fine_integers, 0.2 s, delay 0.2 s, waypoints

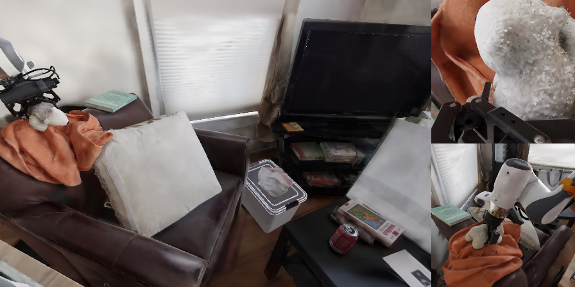R 459 485 425, 30 14 -94, -90 38 -22, 89. Camera 50 -383 762, 80 28 -54, 36 -93 4
45930,48546,42527,-15820,23202,-700,8860

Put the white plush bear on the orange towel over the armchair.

44996,48189,44527,-15833,23229,-692,8860
